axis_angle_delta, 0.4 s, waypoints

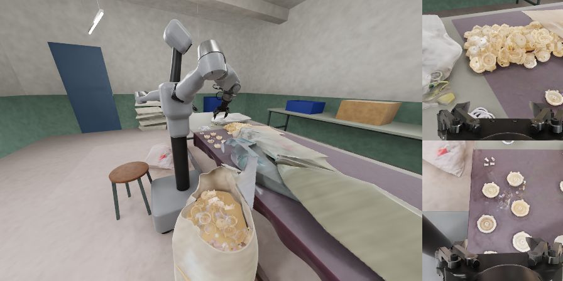R 297 -128 245, -1 51 -86, 100 4 1, 88. L 297 425 228, 72 -36 -59, -42 -91 4, 88. Camera -176 -1035 471, 38 85 -37, 91 -40 1

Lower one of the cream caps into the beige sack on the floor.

right position: -0.2 -1.4 -15.3; rotation: -0.93 0.04 -0.37 8.7
